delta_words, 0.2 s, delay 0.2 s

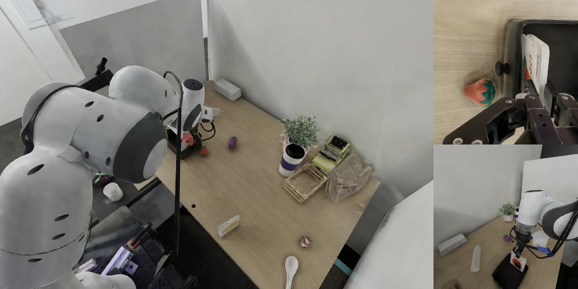R -131 748 640, -16 98 14, -71 -21 68, 14. Camera 868, 0 78 62, 100 0 0

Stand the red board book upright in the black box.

R right 3 down 8 near 2 tipright 1 close 14
